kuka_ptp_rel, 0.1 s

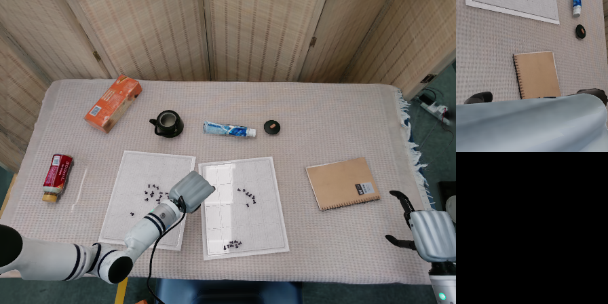R joints 2 -67 5 -88 -88 86 -5, 332 -424 196, 49 42 -77, 85 -5 52, 103, tips -17 69 145, -20 159 147, -29 79 93, -42 84 75, -56 85 63. L joints -71 -79 2 -102 40 51 43, 406 67 104, -13 -21 -97, 76 -65 4, 16, tips 6 98 114, 25 117 142, 24 81 82, 39 86 72, 57 83 68. Camera 208 -20 875, 42 1 -91, -2 -100 -2

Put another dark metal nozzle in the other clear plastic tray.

L: PTP_REL {A1 1.87, A2 0.93, A3 0.31, A4 -0.09, A5 2.73, A6 -0.08, A7 -1.64}
L: GRIP(23.2)
